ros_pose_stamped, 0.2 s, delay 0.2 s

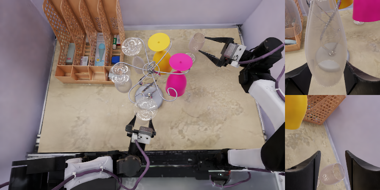R 438 -209 280, 42 91 -1, 69 -31 65, 47. L 185 35 170, 98 -22 -1, -22 -97 -5, 53. Camera 74 32 801, 31 1 -95, -2 -100 -1
right_pose: {position: {x: 0.4385, y: -0.2093, z: 0.2801}, orientation: {x: -0.428, y: -0.568, z: -0.687, w: 0.150}}
right_gripper: {position: 0.0466}
left_pose: {position: {x: 0.1847, y: 0.0349, z: 0.1697}, orientation: {x: 0.703, y: -0.097, z: 0.702, w: 0.060}}
left_gripper: {position: 0.0530}

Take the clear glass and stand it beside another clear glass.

right_pose: {position: {x: 0.4294, y: -0.1933, z: 0.3146}, orientation: {x: -0.377, y: -0.599, z: -0.698, w: 0.111}}
right_gripper: {position: 0.0464}
left_pose: {position: {x: 0.1516, y: 0.0423, z: 0.2244}, orientation: {x: 0.701, y: -0.088, z: 0.682, w: 0.188}}
left_gripper: {position: 0.0124}
